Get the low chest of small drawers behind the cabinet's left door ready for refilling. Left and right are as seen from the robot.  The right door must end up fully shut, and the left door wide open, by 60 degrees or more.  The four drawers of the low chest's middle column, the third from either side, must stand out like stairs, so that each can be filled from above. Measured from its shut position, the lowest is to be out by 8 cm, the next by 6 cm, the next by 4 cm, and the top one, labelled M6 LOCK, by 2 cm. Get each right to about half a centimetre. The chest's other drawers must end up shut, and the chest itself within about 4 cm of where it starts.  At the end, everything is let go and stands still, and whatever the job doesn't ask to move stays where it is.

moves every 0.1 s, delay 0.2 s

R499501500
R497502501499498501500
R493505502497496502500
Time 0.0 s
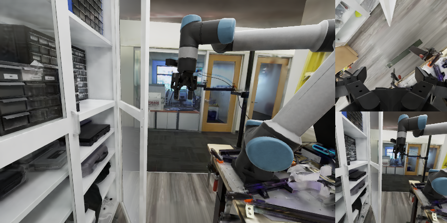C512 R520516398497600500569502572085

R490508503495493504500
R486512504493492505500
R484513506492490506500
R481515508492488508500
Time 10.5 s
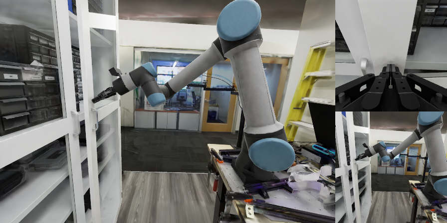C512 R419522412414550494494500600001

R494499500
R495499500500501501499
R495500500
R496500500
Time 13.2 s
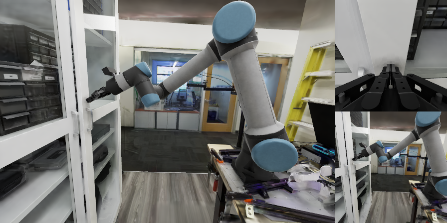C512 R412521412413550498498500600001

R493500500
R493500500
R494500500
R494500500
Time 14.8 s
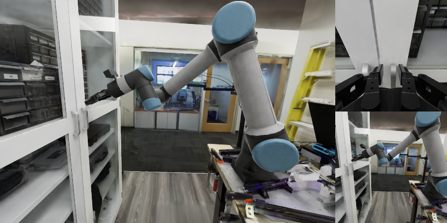C512 R415524409412547499498500600028

R505512488500500503500
R505513488500500503500
R504514489
R504514489500500503500
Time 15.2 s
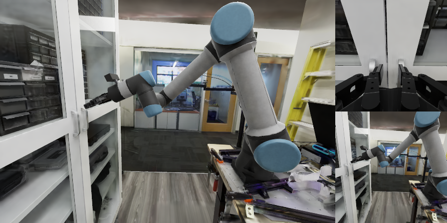C512 R416527404410543499498500600028

R504515489
R504515489500500503500
R502515489500500503500
R502514490500500503500
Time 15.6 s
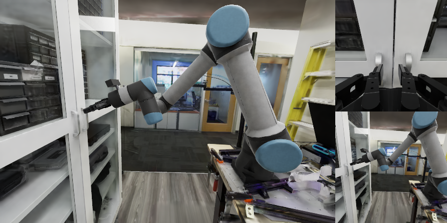C512 R417532400408540499498500600028

R501511493
R501510494499500501500
R499510494499500502500
R499510493
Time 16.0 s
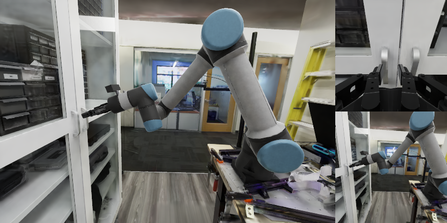C512 R417535397407537499498500600028

R497508495
R496507496
R495506497500500501500
R496505497
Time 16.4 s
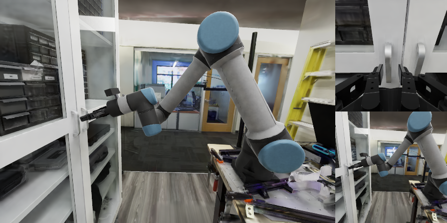C512 R416538395406535498498500600028

R496503498
R495502498
R495502499
R495502499
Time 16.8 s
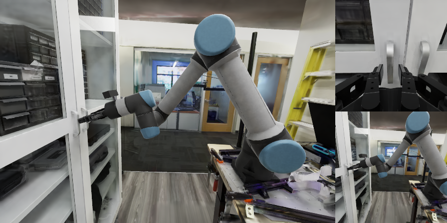C512 R414540394406534498498500600028

R496502500
R496501499
R497501500
R497500499
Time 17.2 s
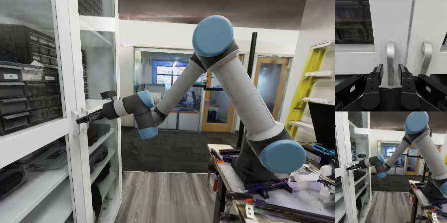C512 R413541394406534498498500600028

R497500500
R497500500
R497501501
R498500500
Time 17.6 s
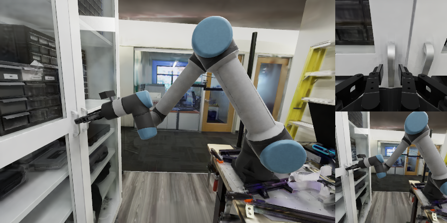C512 R412540394406534498498500600028

R498500500
R498500500
R497500500
R497500500
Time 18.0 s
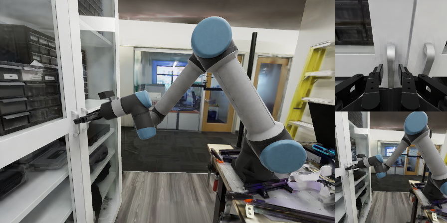C512 R411541394406534498498500600028

R497500500
R497500500
R498500500
hold
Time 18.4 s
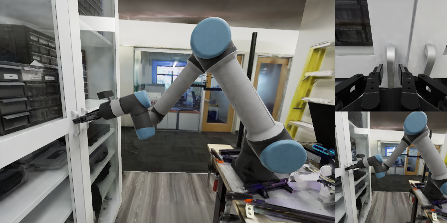C512 R410541394406534498498500600028

hold
hold
hold
R500500500500500500490
R500500500500500500490
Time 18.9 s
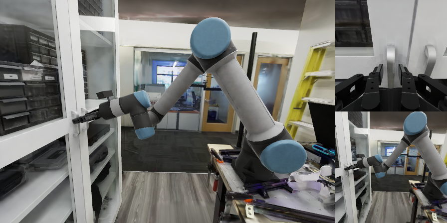C512 R409541394406534498498500600028

R500500500500500500487
R501500500
R501500500500500500495
hold
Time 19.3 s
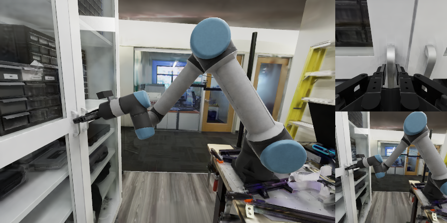C512 R409541394406534498498500600016

R502499500
R502499500
R504499500500501500487
R505499500500501500487
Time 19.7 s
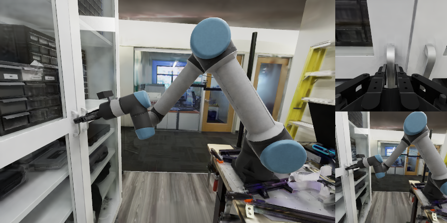C512 R410541394406534499499500600013

R508499500500502500487
R509499500
R512499500500502500490
R513499500500502500490
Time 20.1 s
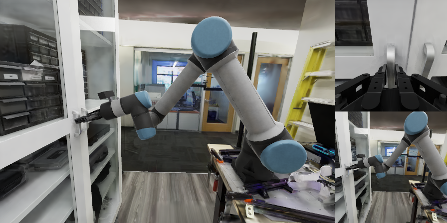C512 R412541394406534500500500600013

R516499499500503500490
R517499499500504500490
R518499499500504500490
R516499499500503500490
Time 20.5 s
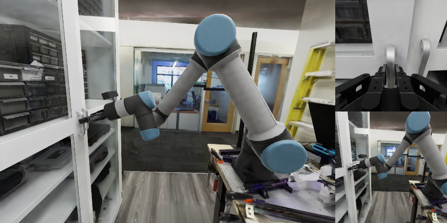C512 R416541394406534503503500600013

R517499499500503500490
R517499498500503500490
R518499498500504500490
R516499498500504500490
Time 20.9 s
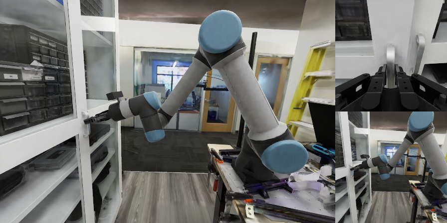C512 R421541394406534506507500600013

R517499498500504500490
R517499498500503500490
R518499497500503500490
R516499498500503500490
